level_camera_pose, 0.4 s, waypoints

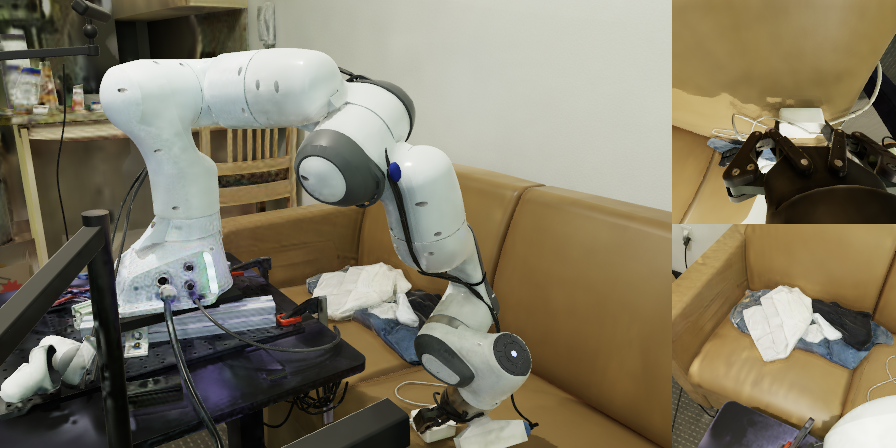R 207 725 942, -21 81 55, -94 0 -35, 72. Camera 752, 0 30 95, 100 0 0
R552681486479581555406500465072

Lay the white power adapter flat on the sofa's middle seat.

R552682487479581555407500464031
